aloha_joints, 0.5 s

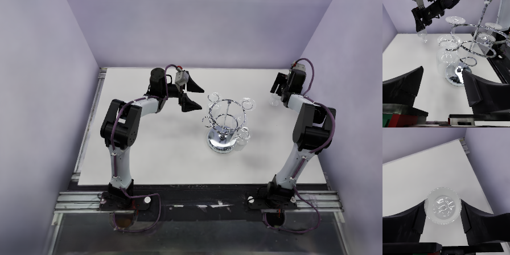R joints -13 111 72 11 3 5, 528 -427 121, 84 -25 -48, -31 -95 -5, 68. L joints -19 115 72 44 76 -3, 391 -4 208, -9 -100 -1, -100 9 4, 86. Camera -203 58 957, 51 -3 -86, -1 -100 3
[-0.337, 2.012, 1.262, 0.772, 1.318, -0.058, 1.00, -0.222, 1.936, 1.261, 0.184, 0.057, 0.088, 0.79]

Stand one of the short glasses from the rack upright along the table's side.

[-0.330, 2.028, 1.295, 0.748, 1.342, -0.024, 1.00, -0.242, 2.036, 1.258, 0.349, -0.004, -0.002, 0.63]
